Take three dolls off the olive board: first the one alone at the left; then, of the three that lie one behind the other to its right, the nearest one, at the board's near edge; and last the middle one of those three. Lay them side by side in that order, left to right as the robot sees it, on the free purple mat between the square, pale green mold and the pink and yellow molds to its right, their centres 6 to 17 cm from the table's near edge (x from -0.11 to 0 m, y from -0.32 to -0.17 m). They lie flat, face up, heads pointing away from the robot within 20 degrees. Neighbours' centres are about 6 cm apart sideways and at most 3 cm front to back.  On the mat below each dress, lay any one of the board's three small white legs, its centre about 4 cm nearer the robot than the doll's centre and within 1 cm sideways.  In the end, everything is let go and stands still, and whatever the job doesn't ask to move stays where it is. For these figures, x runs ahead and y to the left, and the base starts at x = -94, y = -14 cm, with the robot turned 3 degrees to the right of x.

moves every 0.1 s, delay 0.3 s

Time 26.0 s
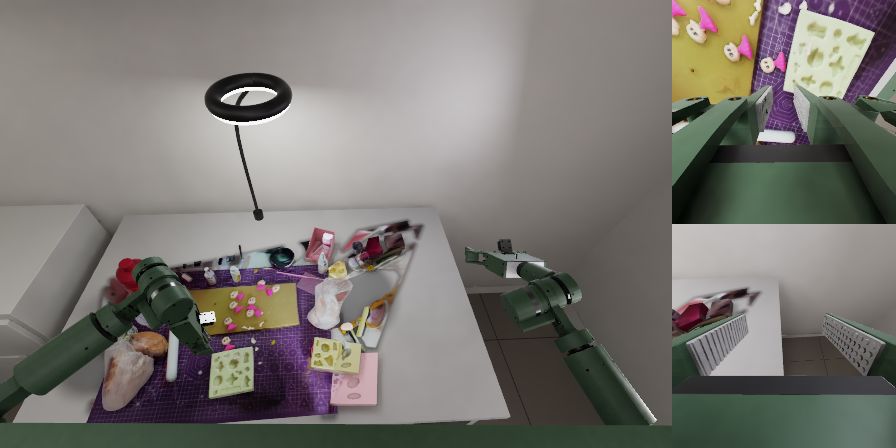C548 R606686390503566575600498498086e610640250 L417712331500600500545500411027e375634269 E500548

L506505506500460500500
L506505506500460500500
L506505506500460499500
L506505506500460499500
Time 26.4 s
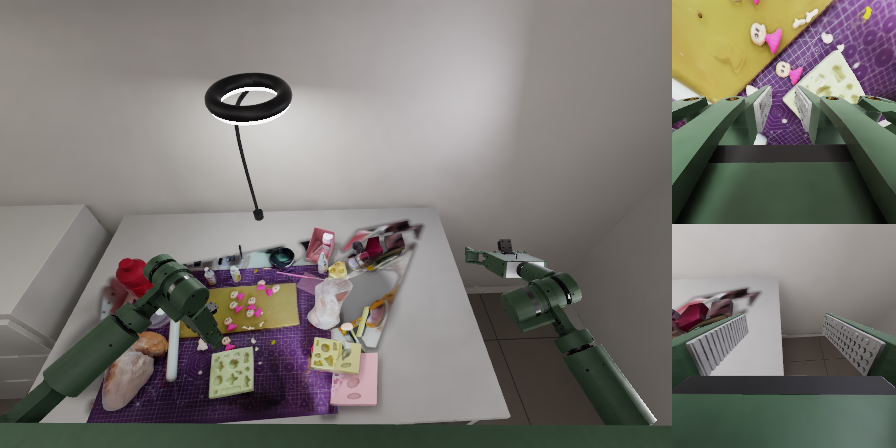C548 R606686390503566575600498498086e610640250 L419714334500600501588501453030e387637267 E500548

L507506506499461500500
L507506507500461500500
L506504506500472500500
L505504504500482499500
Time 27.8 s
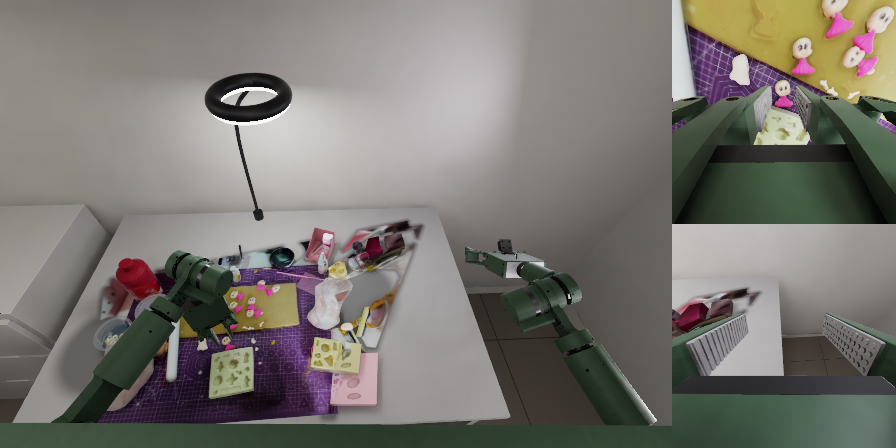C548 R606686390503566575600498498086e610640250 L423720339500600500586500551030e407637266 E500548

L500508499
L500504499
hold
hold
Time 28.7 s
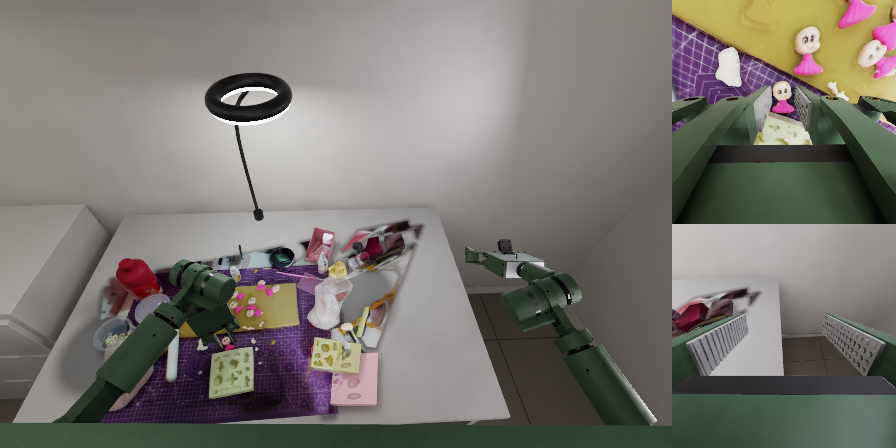C548 R606686390503566575600498498086e610640250 L424727339500600500585500553030e407637266 E500548

hold
hold
hold
hold
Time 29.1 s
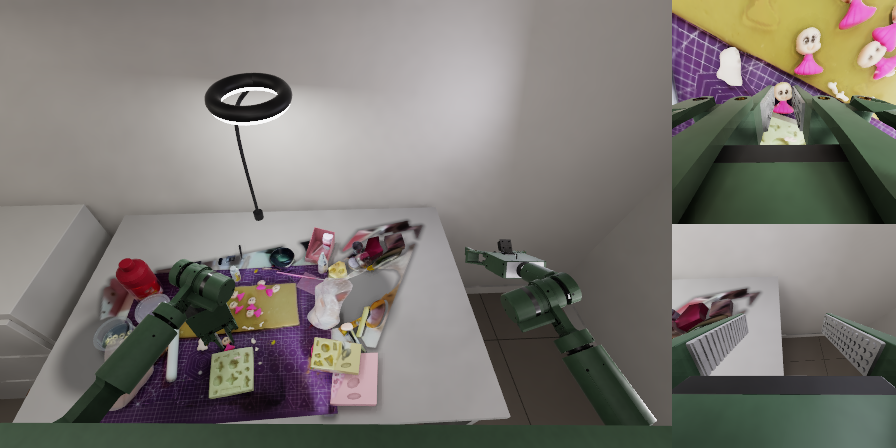C548 R606686390503566575600498498086e610640250 L423726339500600500585500553022e407637266 E500548

hold
hold
L500499500
L500498500
L500498500
L501497500
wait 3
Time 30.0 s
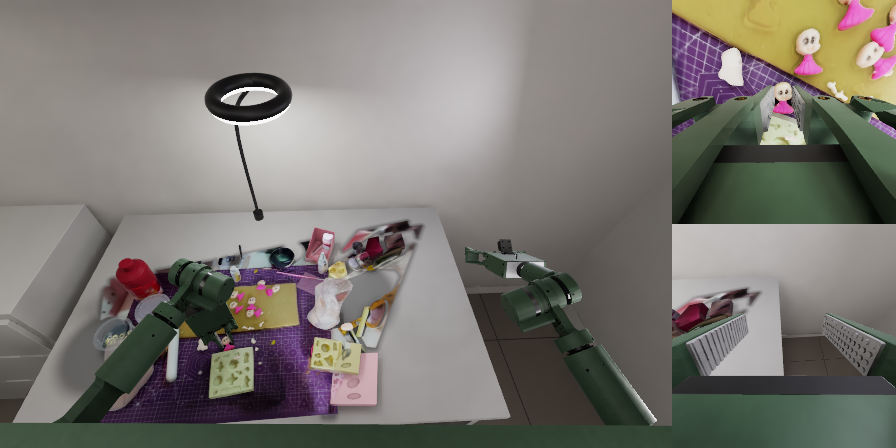C548 R606686390503566575600498498086e610640250 L423726339500600500585500553022e407637266 E500548

hold
L500497500
L500495500
L501491499
L502488498
L508493492500503500500
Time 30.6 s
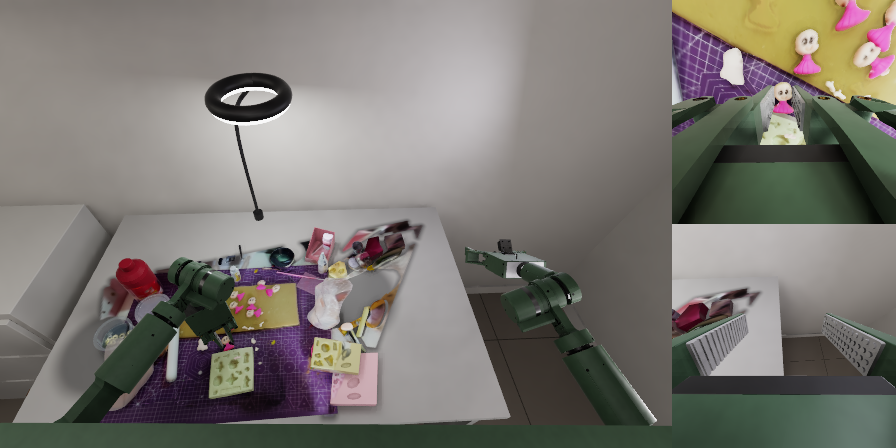C548 R606686390503566575600498498086e610640250 L424725339500600500585500553022e407637266 E500548

L514498487500505500500
L513500487500504500500
L511500489500504500500
L508500492
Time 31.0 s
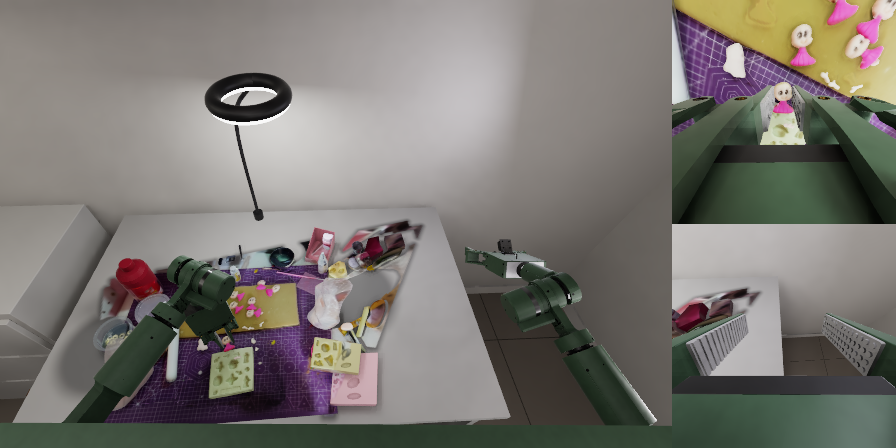C548 R606686390503566575600498498086e610640250 L425721337500600500586500551022e408638264 E500548

L505500494
L503500497
hold
hold
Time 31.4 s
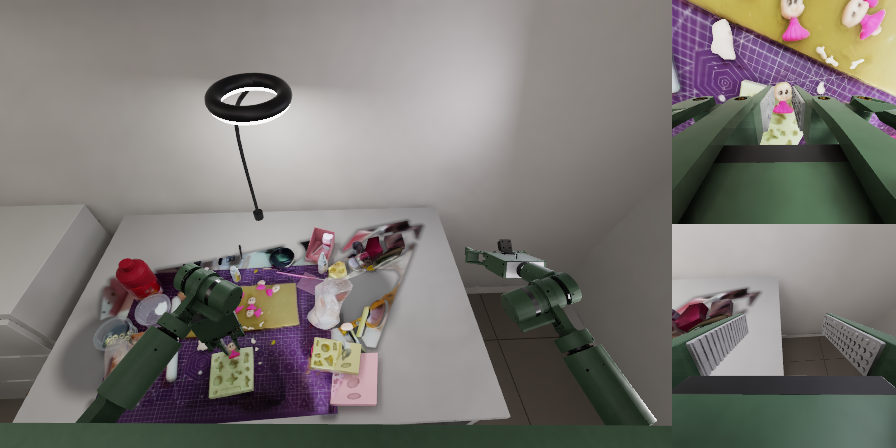C548 R606686390503566575600498498086e610640250 L430721332500600500589500547022e409639261 E500548

hold
L502500498500501500500
L504500496
L507500493500503500500
L509500491500505500500
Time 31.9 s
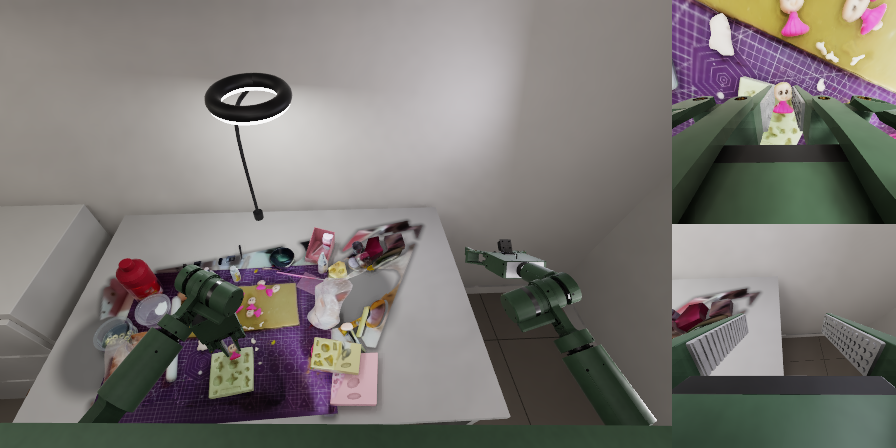C548 R606686390503566575600498498086e610640250 L431721331500600500589500546022e410639260 E500548

L512500487500507500500
L515500485500508500500
L516501484500509500500
L517500483500510500500
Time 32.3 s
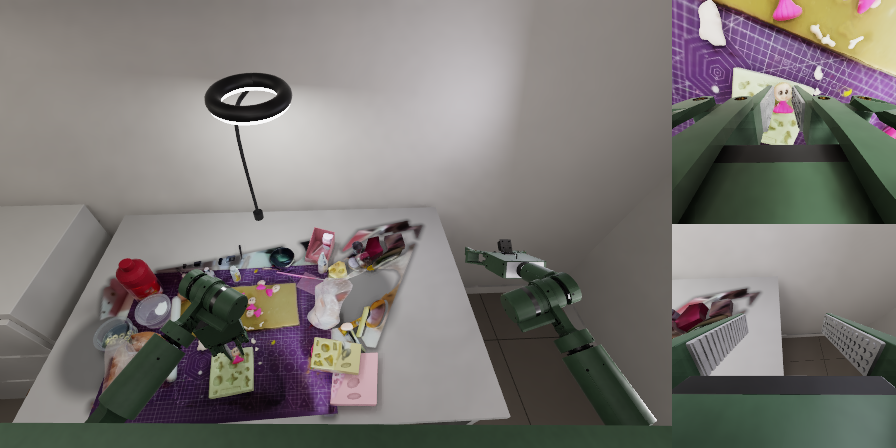C548 R606686390503566575600498498086e610640250 L434721328500600501591500541022e410640257 E500548

L517500482500510500500
L517500483500511500500
L517501483499511500500
L516501483499510500500
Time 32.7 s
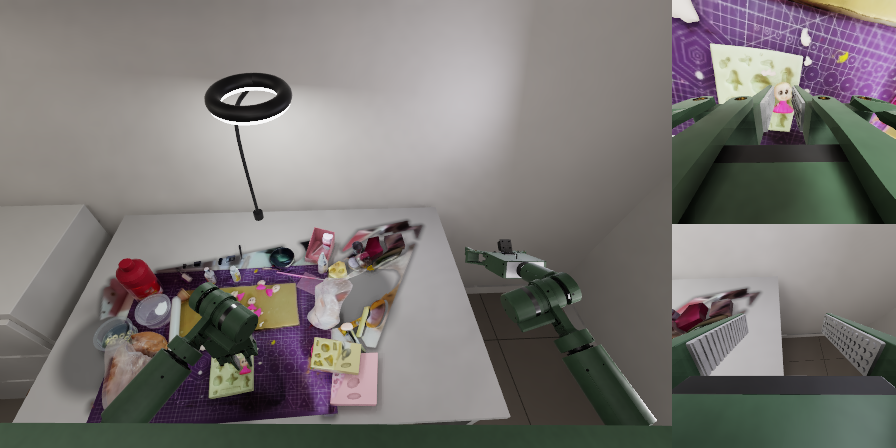C548 R606686390503566575600498498086e610640250 L441721321500600501596500528022e411641253 E500548

L517500483500509500500
L517500483500508500500
L515502485500505500500
L512505487
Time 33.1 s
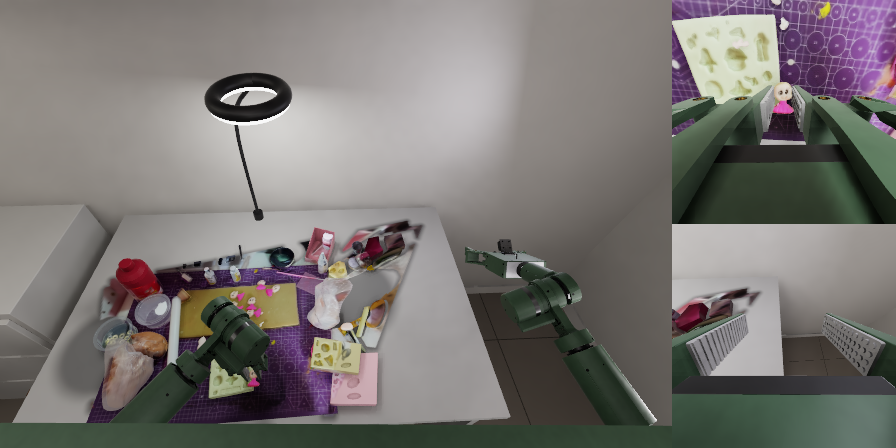C548 R606686390503566575600498498086e610640250 L448721314500600500599500512022e412642249 E500548

L507508492
L502510497
L500509499
L500506499
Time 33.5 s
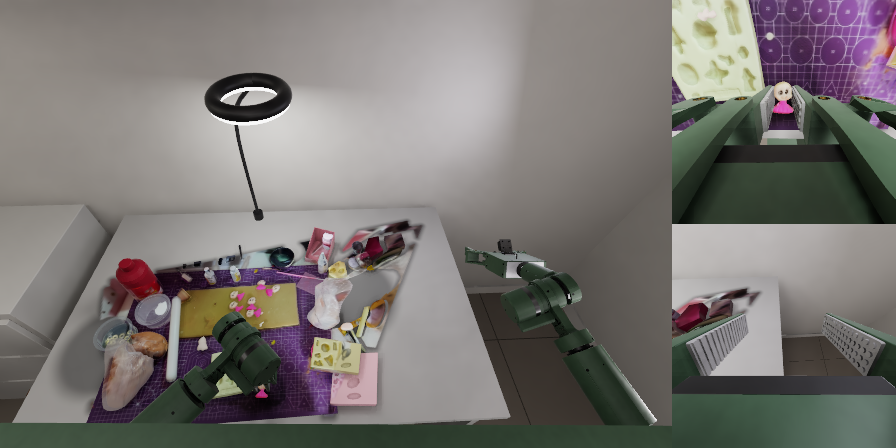C548 R606686390503566575600498498086e610640250 L454722308500600500600500506022e413642246 E500548

L500503500500501500507
L500501500500501500507
L500500500500500500506
hold
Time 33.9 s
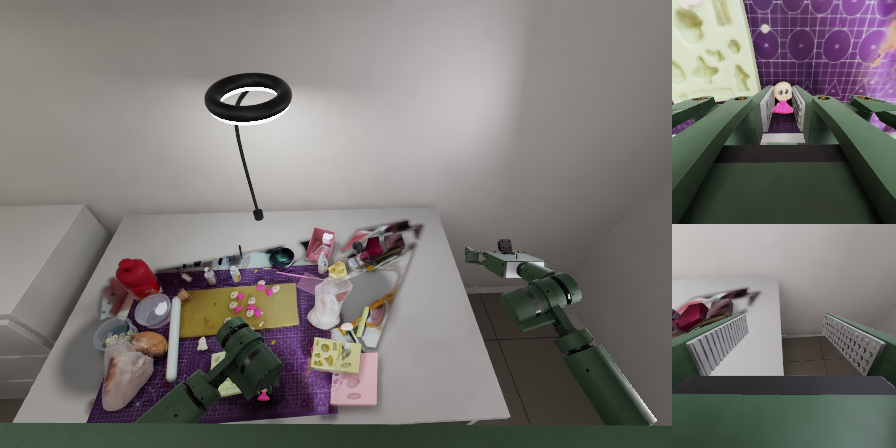C548 R606686390503566575600498498086e610640250 L455726308500600500600500506022e413642246 E500548

hold
hold
L500494500
L500488500
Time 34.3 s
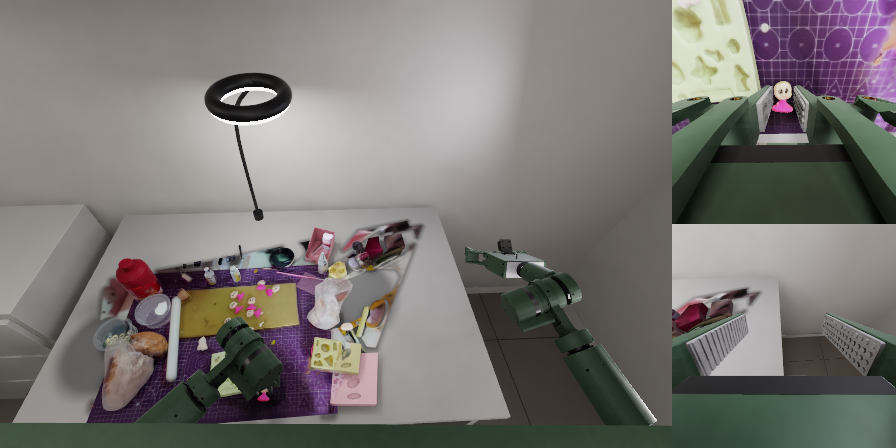C548 R606686390503566575600498498086e610640250 L454726308500600500600500505026e413642246 E500548

L496478507500503500500
L491471513500505500500
L479478530500515500525
L469488544500526500525
L464494550501531500518
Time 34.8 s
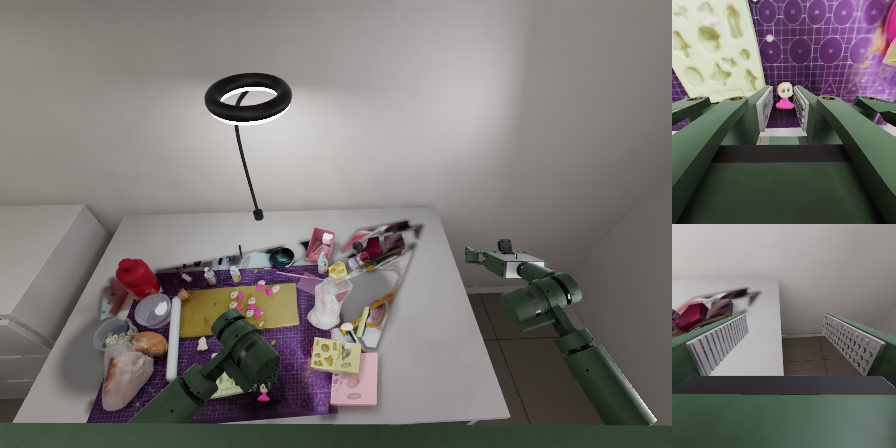C548 R606686390503566575600498498086e610640250 L453719309500600500600500503026e412642249 E500548

L463498552501534500500
L464500550501534500500
L463500550501532500500
L468502542500524501500
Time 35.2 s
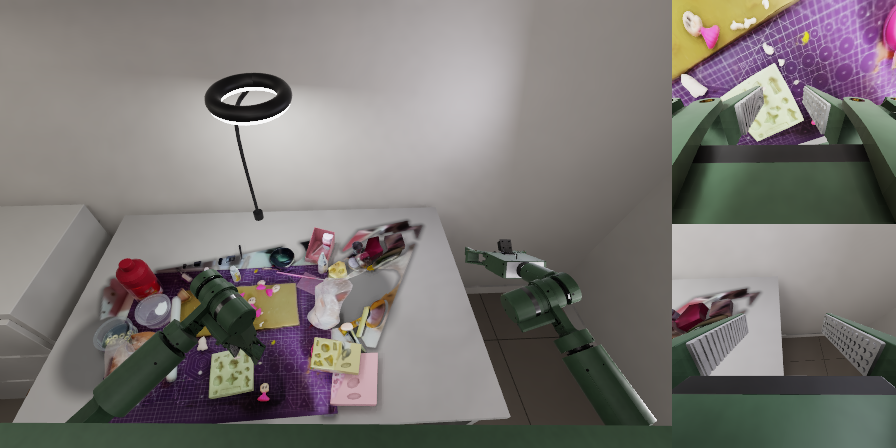C548 R606686390503566575600498498086e610640250 L441715327501600500592499462050e402638264 E500548

L474503535500517501500
L483503524500511500500
L489502515500505500500
L495501506
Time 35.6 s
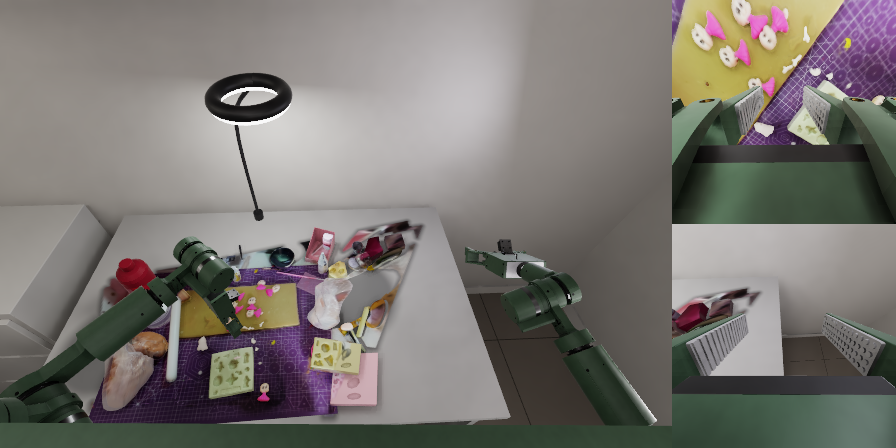C548 R606686390503566575600498498086e610640250 L427716346500600500568500426050e391631280 E500548

L498499502
hold
hold
hold
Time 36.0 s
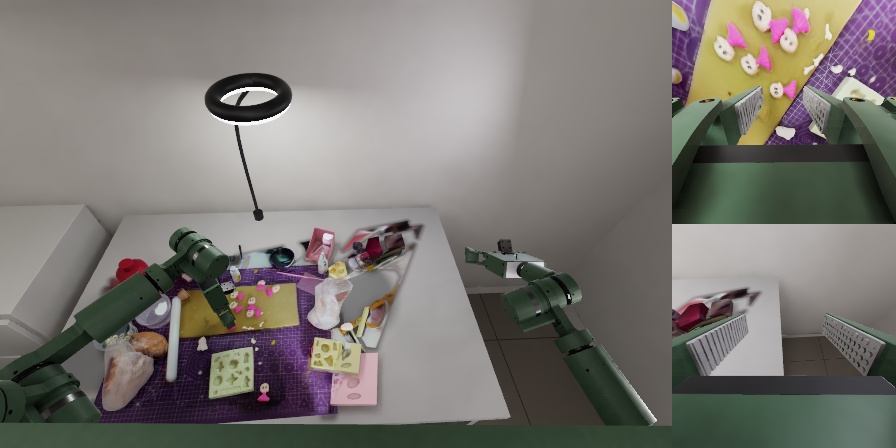C548 R606686390503566575600498498086e610640250 L423717352500600500562500421050e390627285 E500548

hold
L500506500
L500511500
L500515499
L500518499
L500513499
L500507499
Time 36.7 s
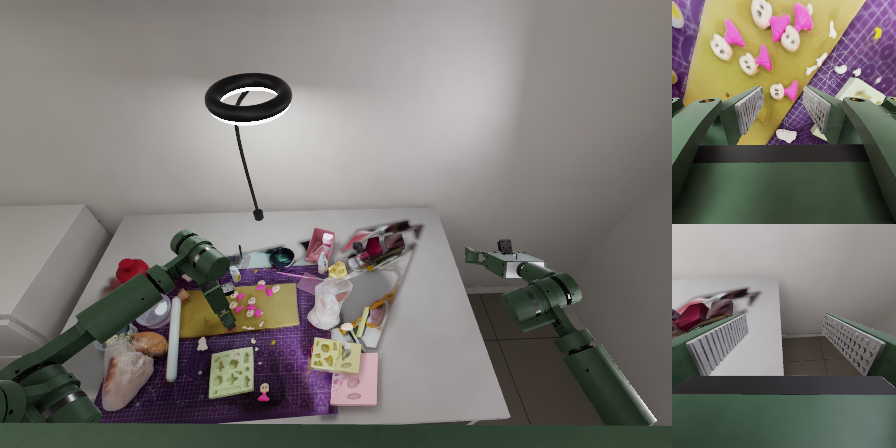C548 R606686390503566575600498498086e610640250 L423720352500600500562500422050e390627285 E500548

L500503500501499500485
L500501500500499500485
L500501499500500500489
hold
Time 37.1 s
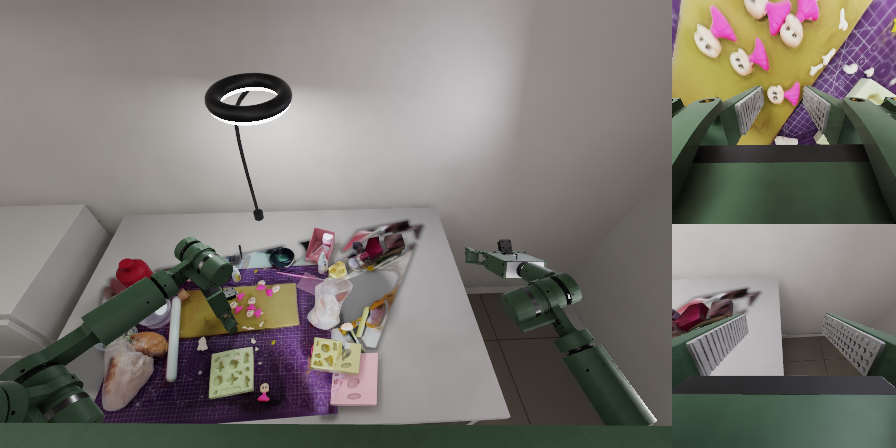C548 R606686390503566575600498498086e610640250 L423725352500600500562500422048e391627285 E500548

hold
hold
L500500500500500500507
hold
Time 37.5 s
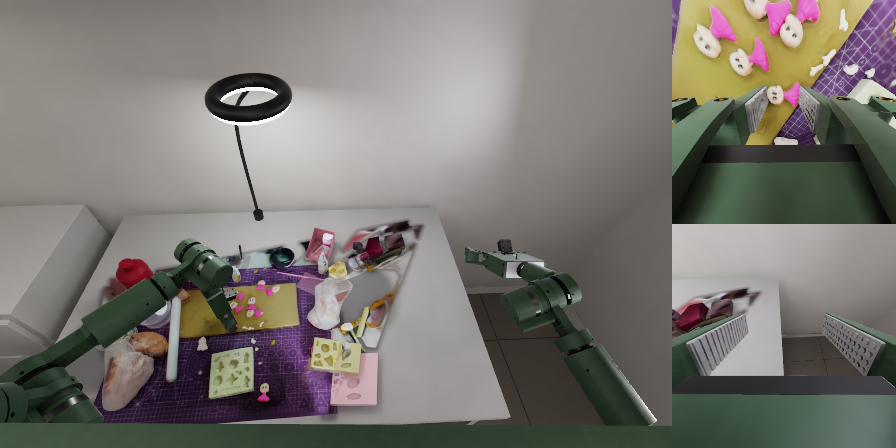C548 R606686390503566575600498498086e610640250 L423725352501600501562500422039e391628284 E500548

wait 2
L500496500
L500493500
L500492500
L500492500
L500496501
hold
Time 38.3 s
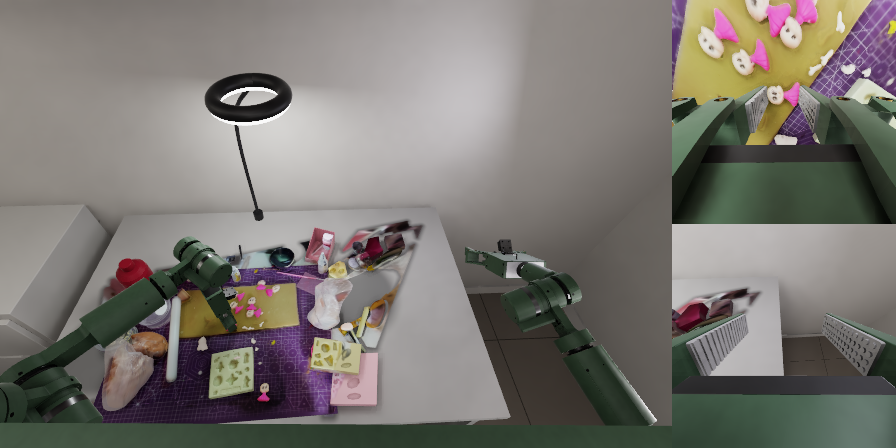C548 R606686390503566575600498498086e610640250 L423723352500600500562500422039e390628284 E500548

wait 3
L503500498
L505500496500501500500
L508500492500503500500
L511500489500504500500
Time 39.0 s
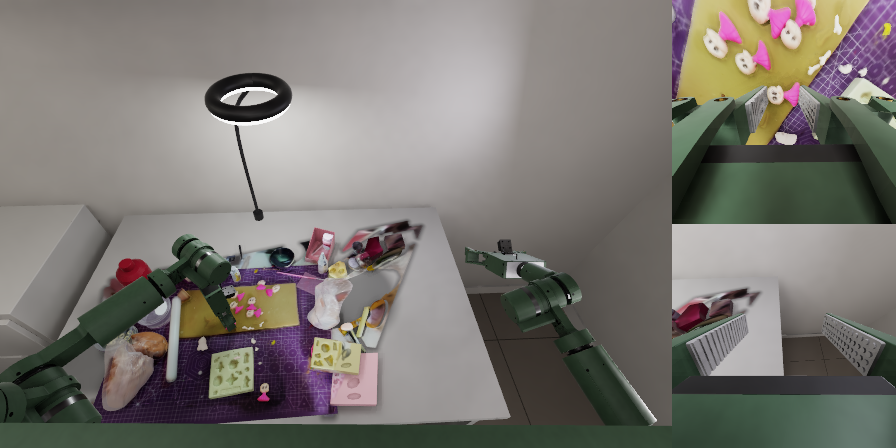C548 R606686390503566575600498498086e610640250 L423722352500600500562500422039e390628284 E500548

L515500485500506500500
L518500483500507500500
L519501481499508500500
L520500480500509500500
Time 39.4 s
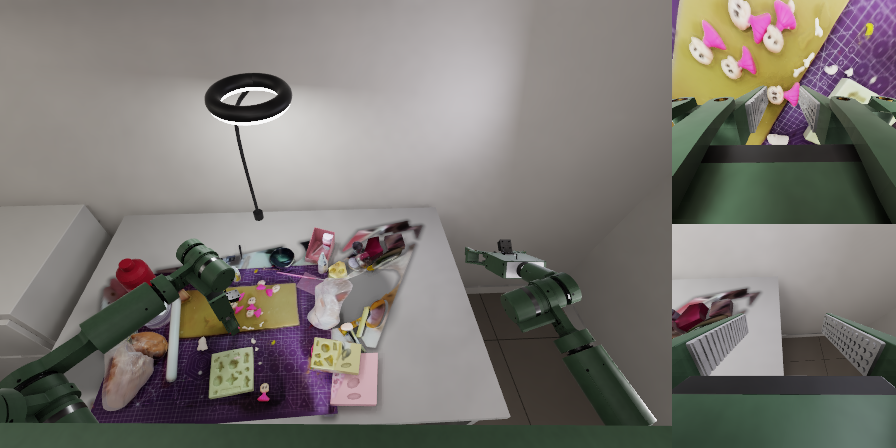C548 R606686390503566575600498498086e610640250 L426722349500600501560500420039e391629283 E500548

L521500481500509500500
L520501480499510500500
L521500481500511500500
L521500481500510500500
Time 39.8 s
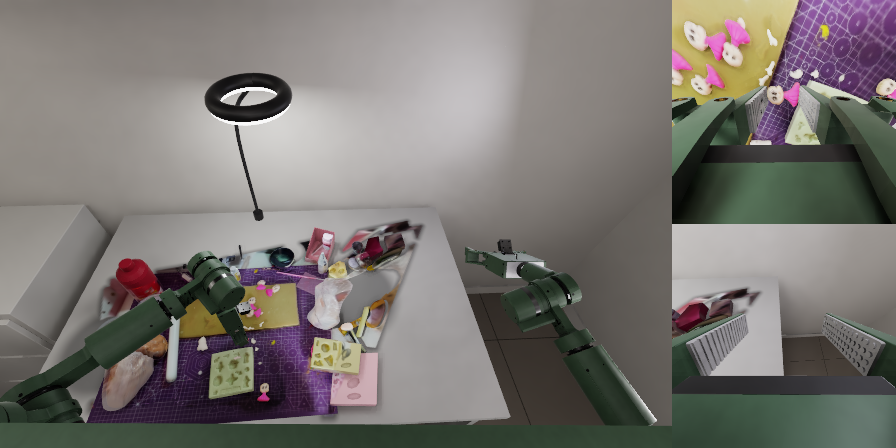C548 R606686390503566575600498498086e610640250 L434721341500600501549500413039e392632279 E500548

L520500480500510500500
L520501480500511500500
L520501480500511500500
L521500481500510500500
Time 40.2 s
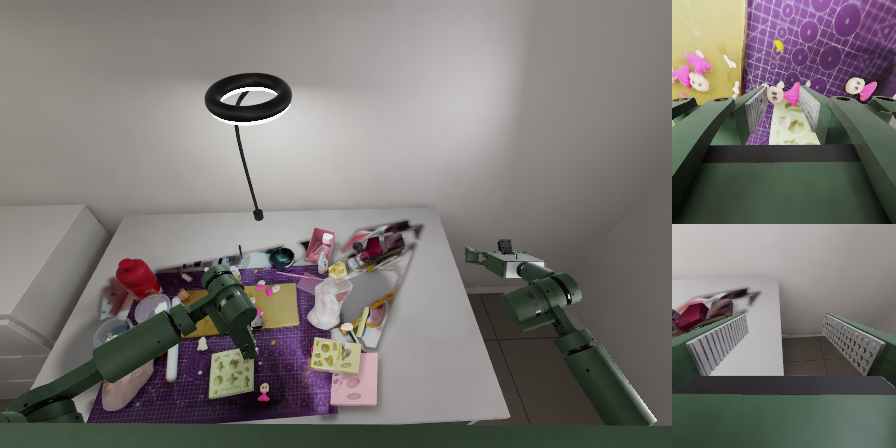C548 R606686390503566575600498498086e610640250 L444721332500600500533500406039e395634276 E500548

L521500481500510500500e515506487
L520500481500510500500e517507484
L521500479500509500500
L521500480500508500500
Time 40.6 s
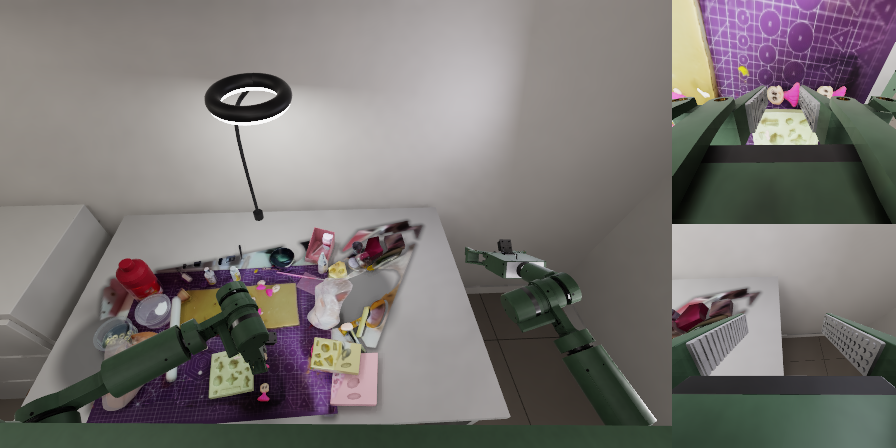C548 R606686390503566575600498498086e610640250 L453722323500600500518500402039e398635273 E500548

L521500480499508500500
L520500481500507500500e520505481
L518502483500504500500e522506476
L517504482499502499500
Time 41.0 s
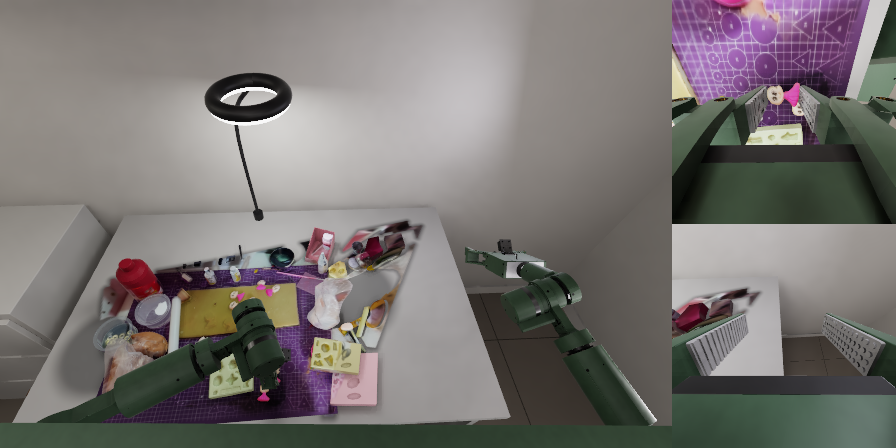C548 R606686390503566575600498498086e610640250 L462722315500600500504500400039e404638268 E500548

L510507490
L505511495e511502487
L501509498e512502486
L501507497
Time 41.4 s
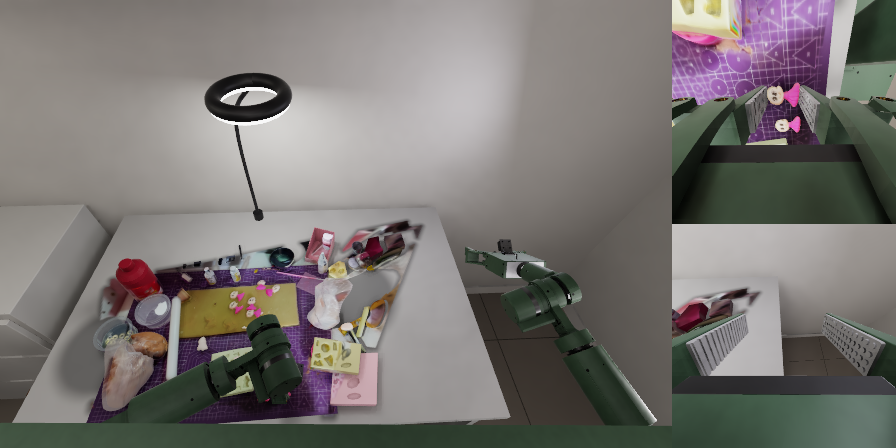C548 R606686390503566575600498498086e610640250 L469722308500600500498500400039e410639262 E500548

L500504499
hold
hold
hold
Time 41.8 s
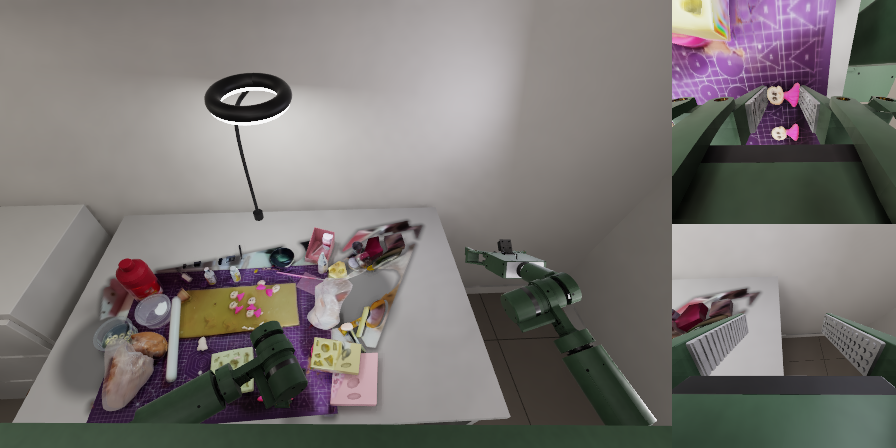C548 R606686390503566575600498498086e610640250 L470726307501600500498500400039e413640258 E500548

L500500500500500500514
L500500500500500500512
L500500500500500500510
hold
hold
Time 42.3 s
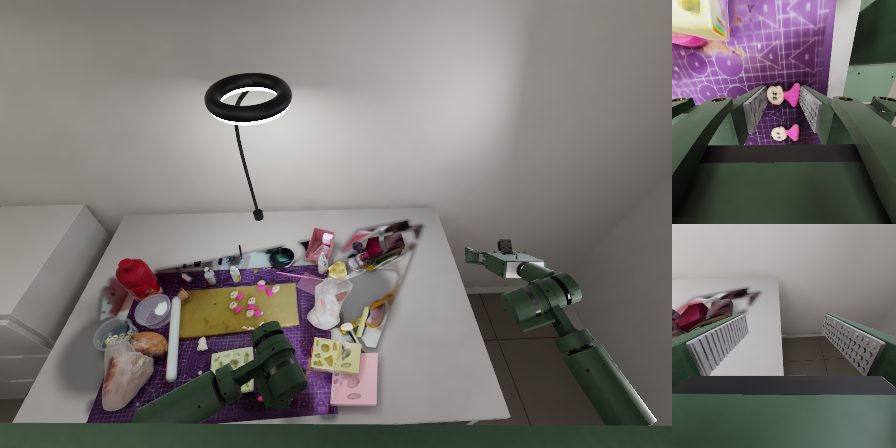C548 R606686390503566575600498498086e610640250 L470726307501600500498500400045e413640258 E500548

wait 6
L500493500
L500486500
L495476508500497500500
L489469515500495500500e507498501
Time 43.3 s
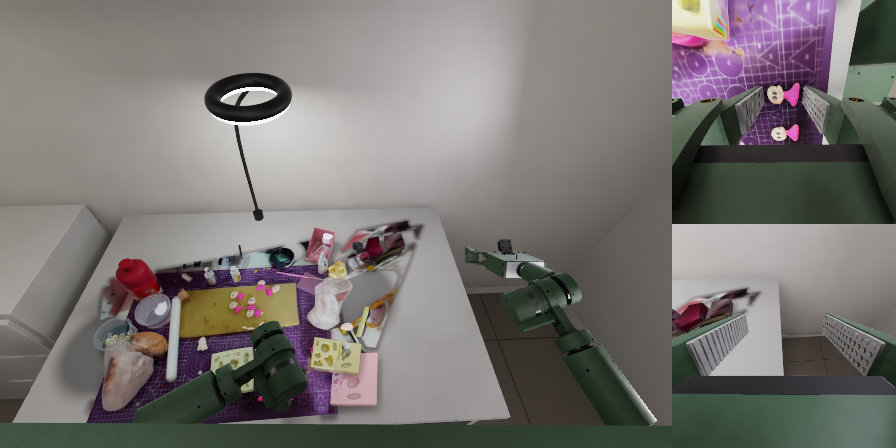C548 R606686390503566575600498498086e610640250 L470726307500600500498500400050e413640258 E500548

L476478532500487500500e503496508
L466489544500480500500
L460494551501476500500
L459498552500473500500
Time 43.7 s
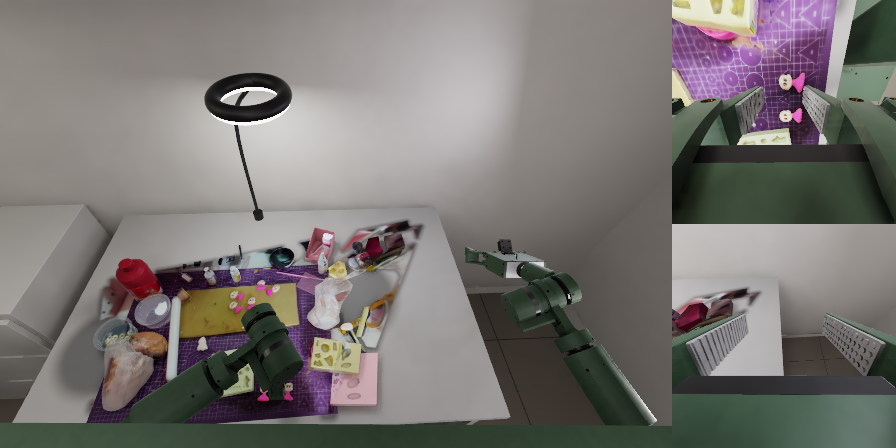C548 R606686390503566575600498498086e610640250 L465716312500600500505500400050e414639259 E500548

L459499552500472500500
L459498552500472500500
L459499552500473500500
L460500551501475500500
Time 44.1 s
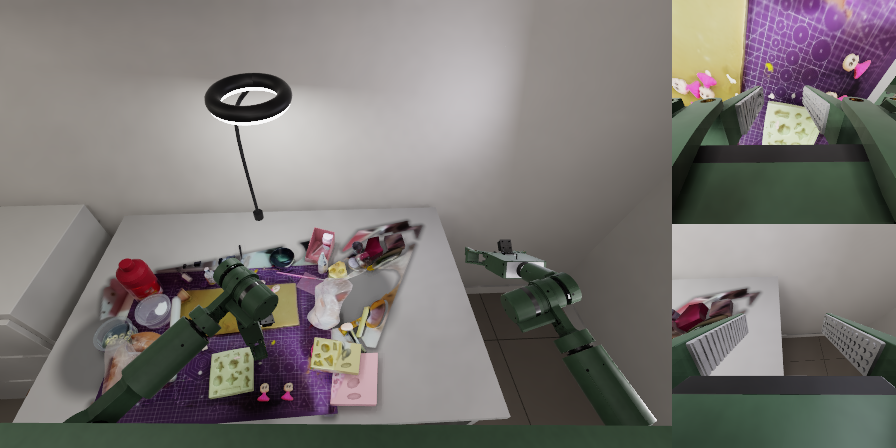C548 R606686390503566575600498498086e610640250 L448714334500600500542500409050e412635269 E500548

L466502543501481500500
L472503536500486500500
L481502525500491500500
L488500516500495500500
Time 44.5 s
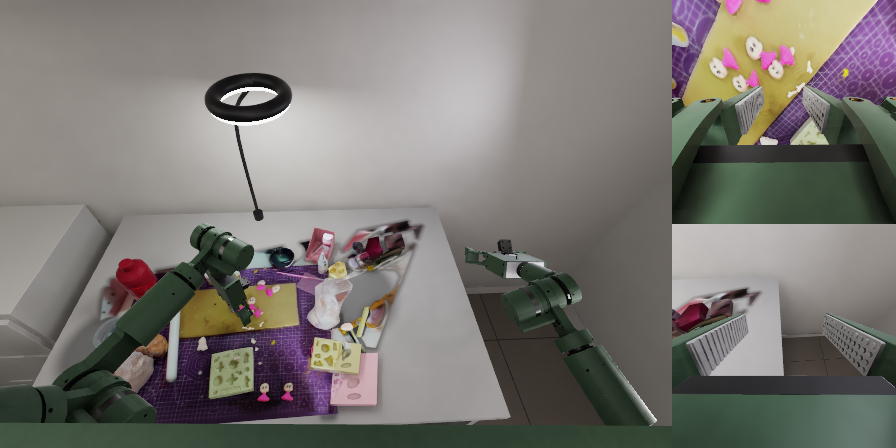C548 R606686390503566575600498498086e610640250 L432715355500600500573500432050e410627283 E500548

L494501507
L498499502
hold
hold
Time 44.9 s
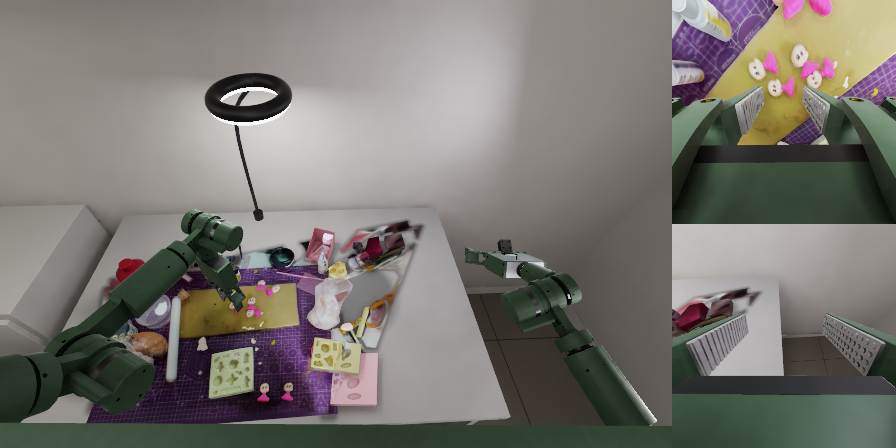C548 R606686390503566575600498498086e610640250 L424717364501600500581499441050e407620292 E500548

hold
L500506500500499501500
L500511500500498501500
L500514500500498500500
L500517501
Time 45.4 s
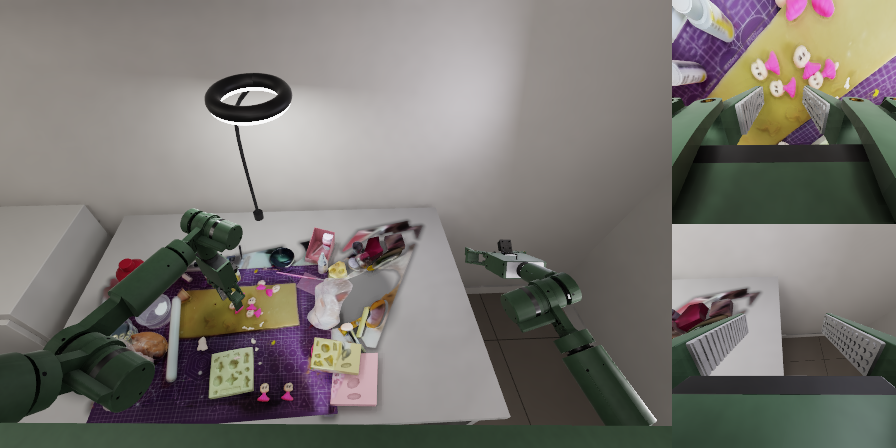C548 R606686390503566575600498498086e610640250 L424716364501600500581499441050e407620292 E500548

L500512500
L500507500
L500503500500499500486
L500500500500499500486
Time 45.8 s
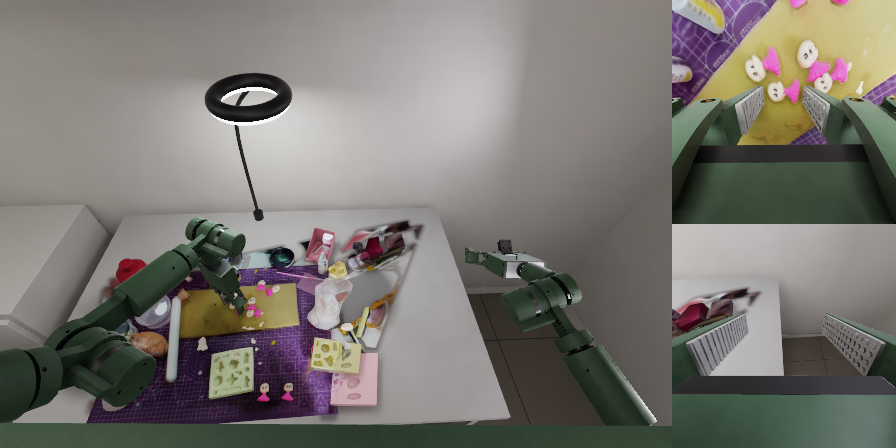C548 R606686390503566575600498498086e610640250 L424724364500600500583500444050e408618294 E500548

L500500500500500500489
hold
hold
hold
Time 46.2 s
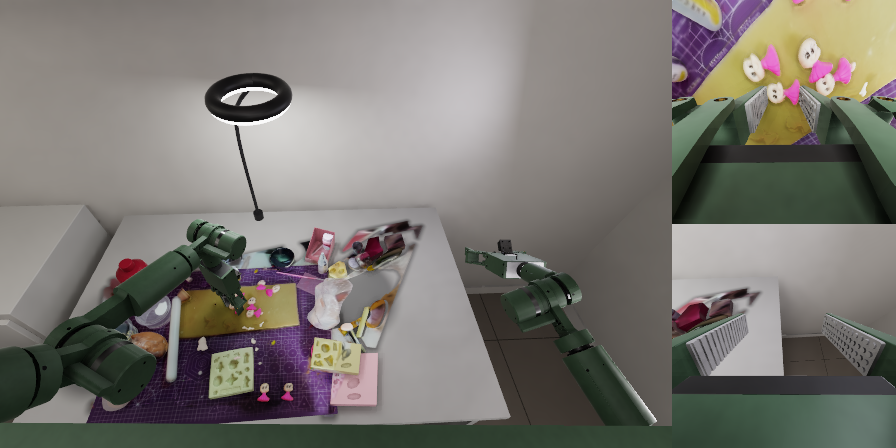C548 R606686390503566575600498498086e610640250 L424725364500600500583500444040e408617294 E500548

L500499500500500500506
hold
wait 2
L500498500
L500496500
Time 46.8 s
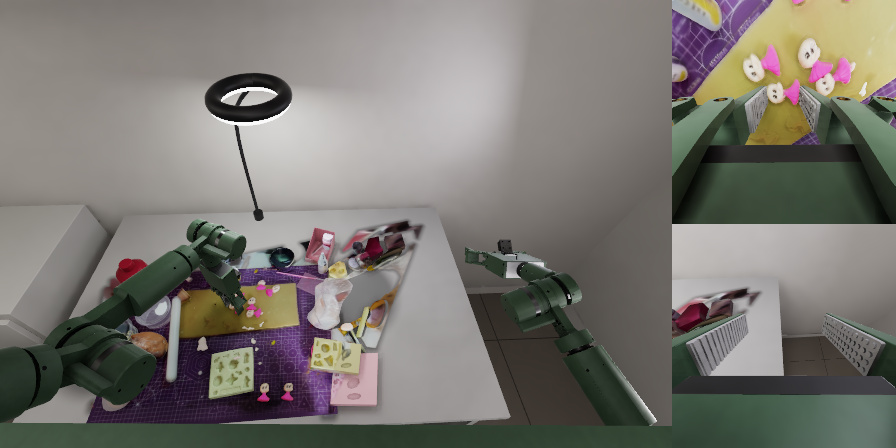C548 R606686390503566575600498498086e610640250 L424725364500600500583500444040e408618294 E500548

L500494500
L500493500
L500494501
L500495501
L500497500
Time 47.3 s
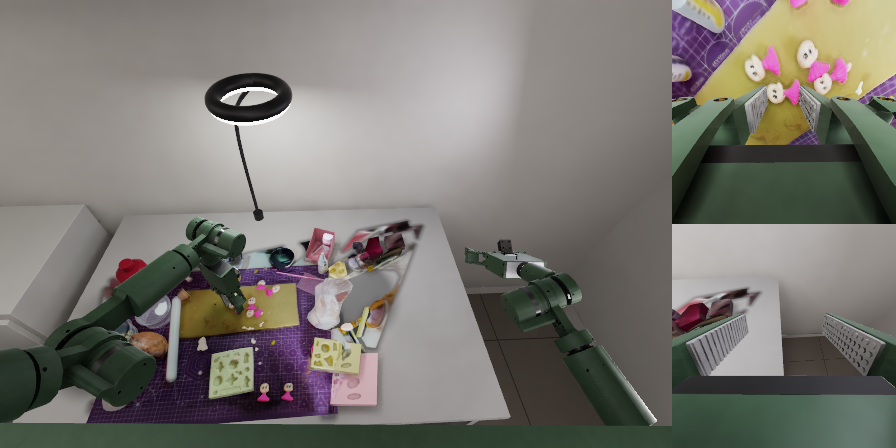C548 R606686390503566575600498498086e610640250 L424723364500600500583500444040e408618294 E500548

hold
hold
hold
hold
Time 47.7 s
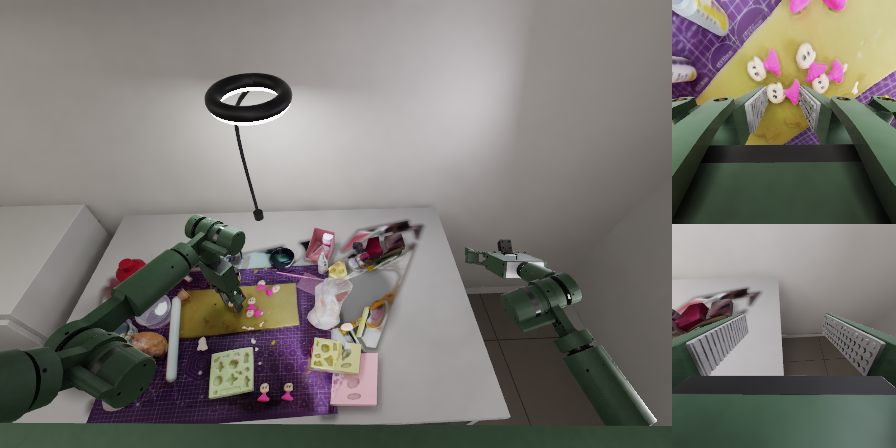C548 R606686390503566575600498498086e610640250 L424721365500600500583500444040e408618293 E500548

L501500498
L502500496500501500500
L504500492500503500500
L506500489500504500500
L507501486500505500500
L509501483500507500500
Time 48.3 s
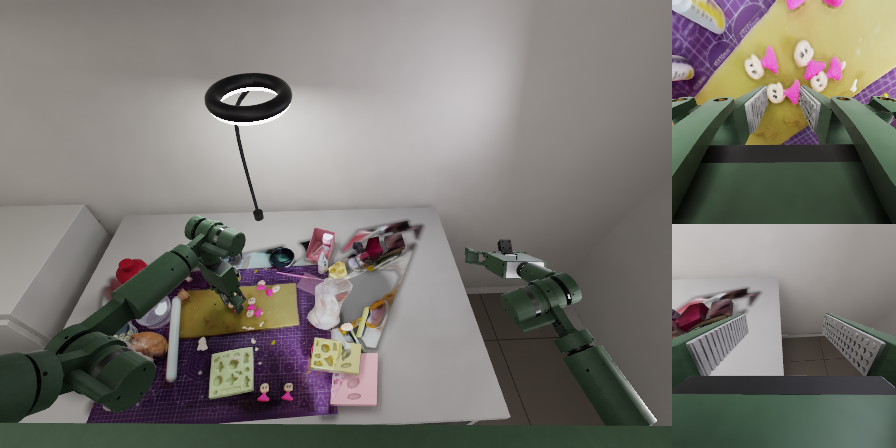C548 R606686390503566575600498498086e610640250 L425721363500600500582500443040e408620291 E500548

L510502482500508500500
L509501482500507499500
L507501484500505499500
L506502487500504500500
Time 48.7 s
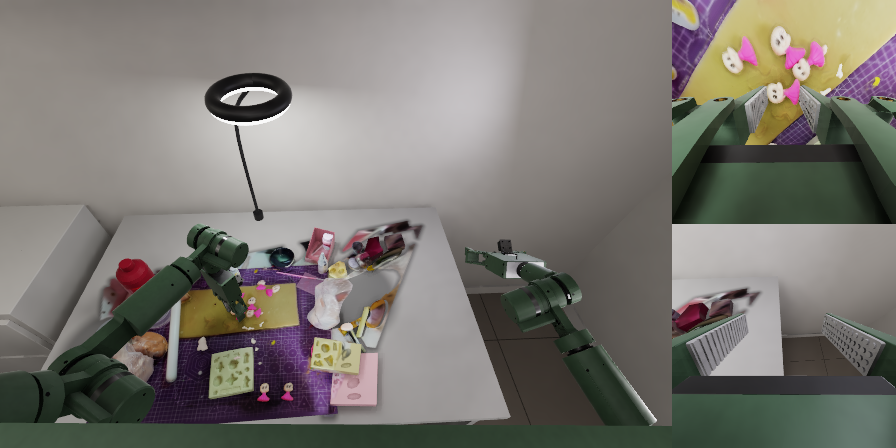C548 R606686390503566575600498498086e610640250 L428721357500600500577500436040e408625285 E500548

L505501491500503500500
L503500494
L501500497
hold
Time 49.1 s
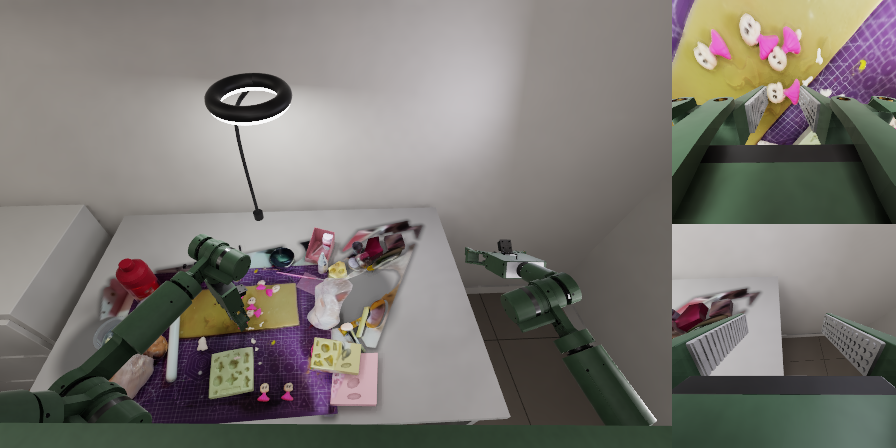C548 R606686390503566575600498498086e610640250 L431722351501600500571500430040e408630280 E500548

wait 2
L503500498500501500500
L505500496
L508500493500503500500
L510500490500504500500
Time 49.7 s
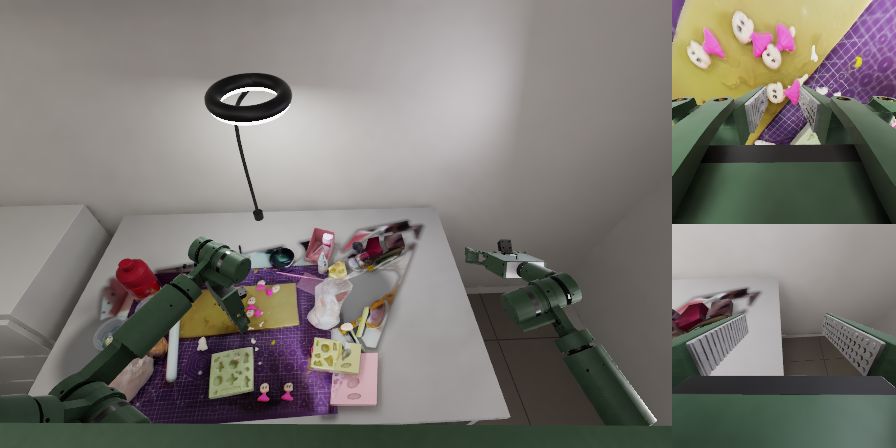C548 R606686390503566575600498498086e610640250 L432722350501600500571500429040e408631278 E500548

L514500486500505500500
L517500484500507500500
L519500483500508500500
L519500482500509500500
